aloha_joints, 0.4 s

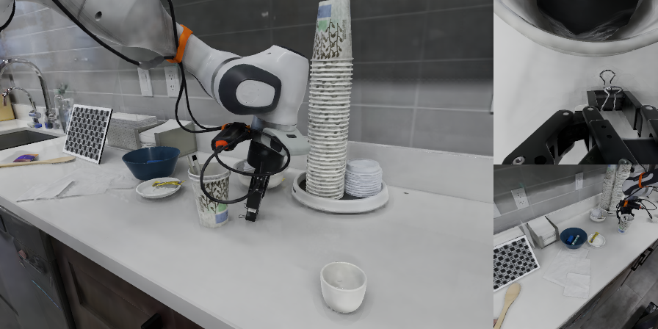R joints -6 44 -17 -83 23 114 33, 646 -183 15, -11 23 -97, 90 44 0, 31. Camera 138 -575 349, 74 59 -33, 60 -79 -5
[-0.113, 0.763, -0.296, -1.457, 0.406, 1.981, 0.584, 0.36]

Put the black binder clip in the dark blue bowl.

[-0.123, 0.736, -0.318, -1.370, 0.391, 1.868, 0.598, 0.00]
